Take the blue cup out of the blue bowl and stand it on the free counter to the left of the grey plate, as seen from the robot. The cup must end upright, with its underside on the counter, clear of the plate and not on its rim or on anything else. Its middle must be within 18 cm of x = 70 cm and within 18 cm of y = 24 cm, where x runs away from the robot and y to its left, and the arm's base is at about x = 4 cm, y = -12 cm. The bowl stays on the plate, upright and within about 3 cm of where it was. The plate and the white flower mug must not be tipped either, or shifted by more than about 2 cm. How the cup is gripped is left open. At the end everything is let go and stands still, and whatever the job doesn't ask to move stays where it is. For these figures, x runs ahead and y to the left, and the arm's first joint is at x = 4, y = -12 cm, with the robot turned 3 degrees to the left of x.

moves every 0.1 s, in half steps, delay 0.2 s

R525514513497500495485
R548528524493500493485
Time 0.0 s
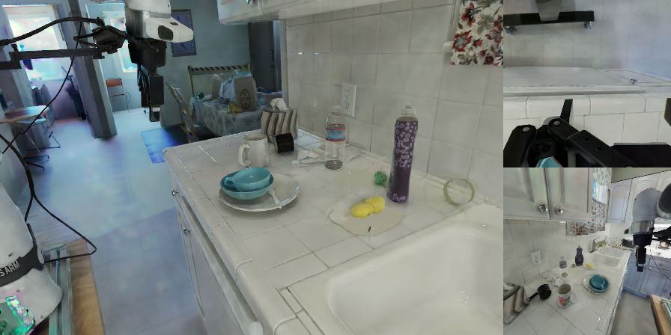C523 R440544423479597510454481587088e351468355

R552530527492498491488
R566538534489498490483
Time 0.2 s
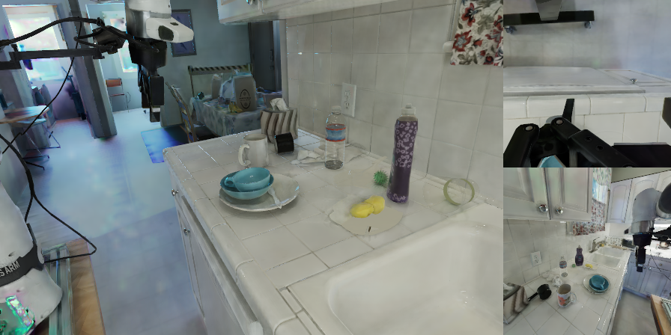C523 R441545424480598510454482587075e352468356

R576540540488498489485
R586542543487500487488
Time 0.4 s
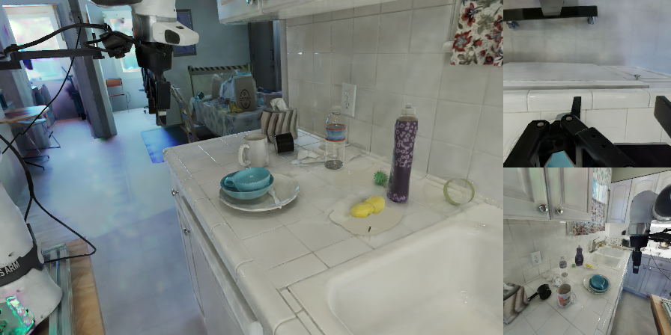C523 R444548426482598508453484587070e355467358

R572532536488500489500
R573536537488500489485
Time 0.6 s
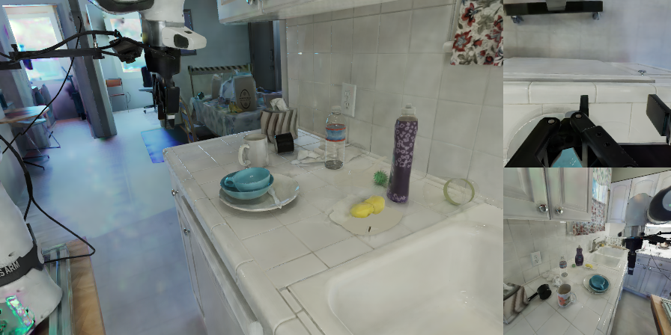C523 R450551428485599506452487587058e360465361

R575536538487500487485
R583542543486500485488
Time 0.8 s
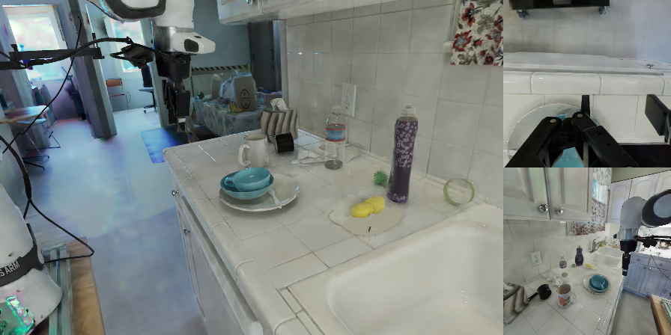C523 R454554431487599504451490587055e364465365

R569534535488502489500
R573538537488502489485
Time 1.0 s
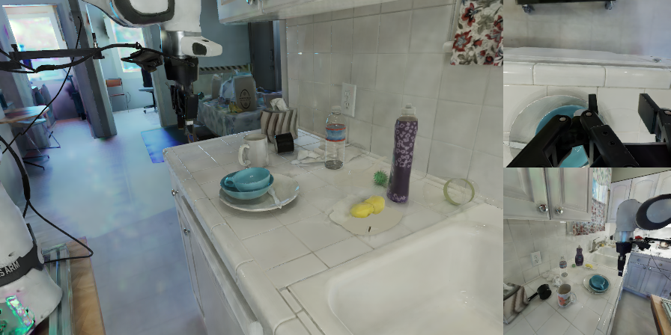C523 R459557433490600501451494587043e368464368

R575542538490502487485
R584546540488500484488
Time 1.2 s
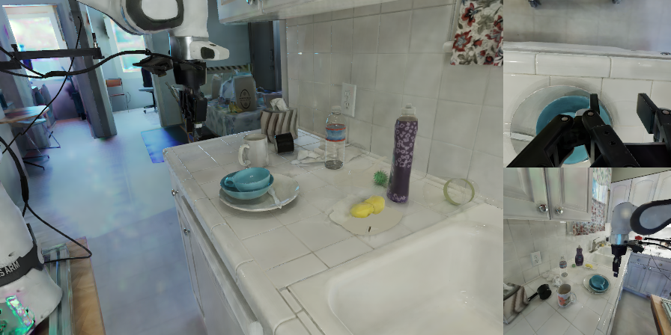C523 R462560435492600499451497587041e371464370

R569538535490500487500
R569542535490500487500
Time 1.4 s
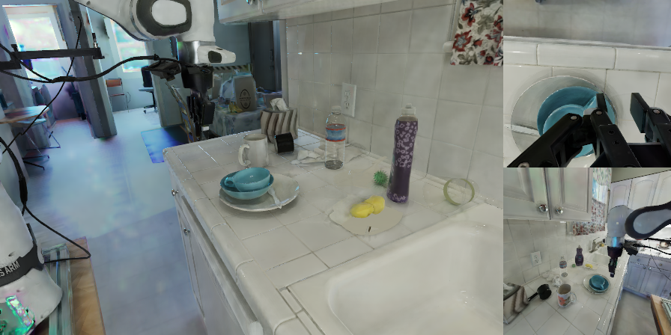C523 R467563437494600496450500587029e376464373

R573546537490500487500
R576550540489502486500
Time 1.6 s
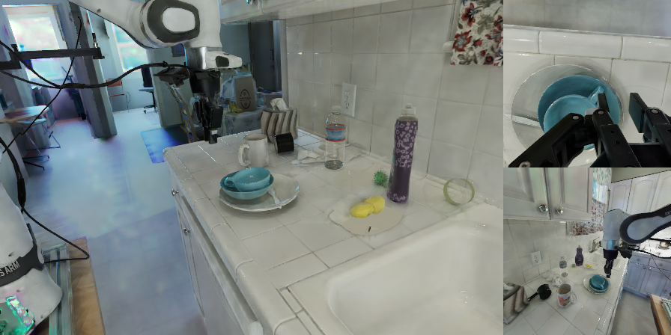C523 R471566440497600494450504586028e380465376

R566542534490502487500
R559542534491502489500
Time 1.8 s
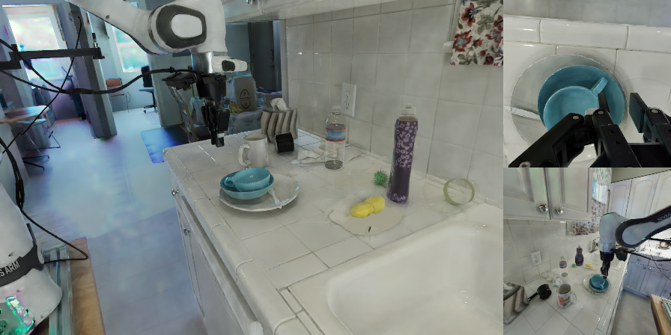C523 R476571442501600491450508586028e385466380

R553536528494500490500
R547530527494500490500
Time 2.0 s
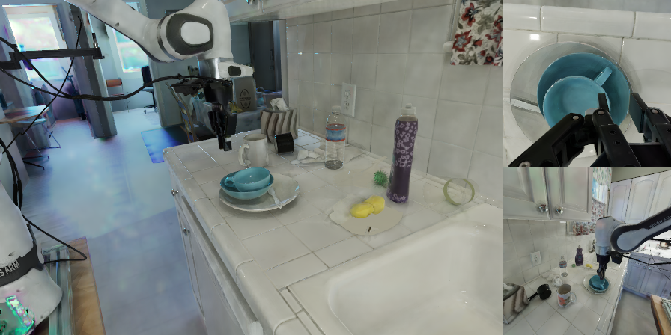C523 R480575444502599488450511586028e389467383

R541524524495500492500
R534520521495502492500
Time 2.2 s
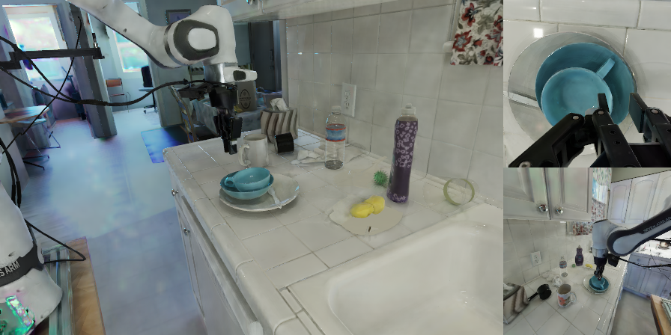C523 R482577445504599487450513586028e392468384

R529514520497502492500
R528512518497502492500
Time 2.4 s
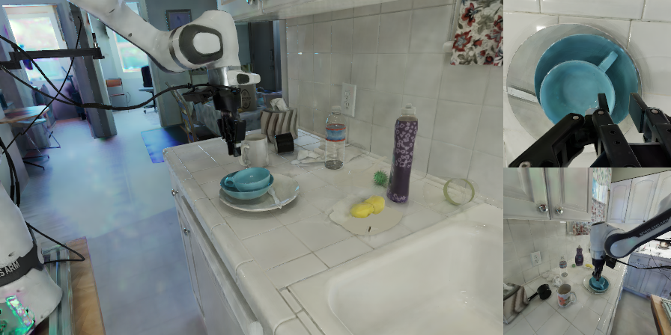C523 R485579446505599486450515585028e394469386

R524510516497500492500
R524510516497500492500
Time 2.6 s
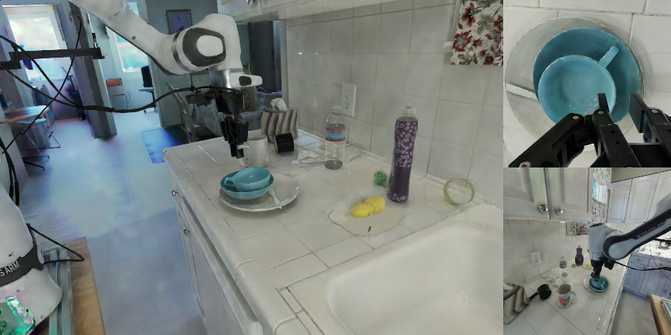C523 R486580447506599485450516585028e396470387

R521510515497500492500
R520508513499500494500
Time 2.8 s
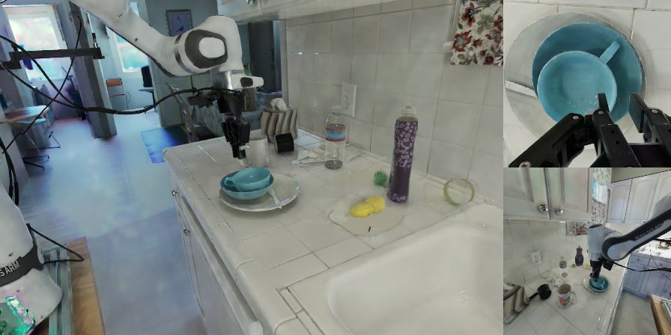C523 R487581448507599484450517585028e397470388

R516504511
R514500510
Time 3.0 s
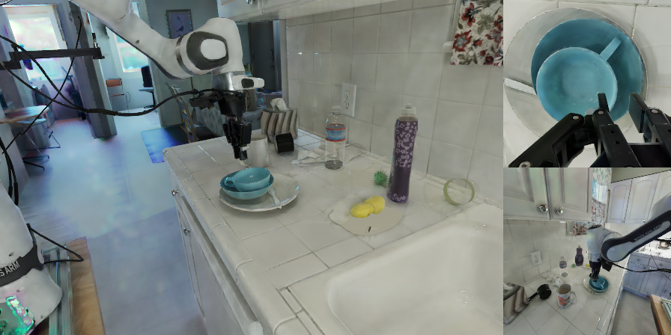C523 R488583448508598484450518585028e398471389

R511498507
R510496508
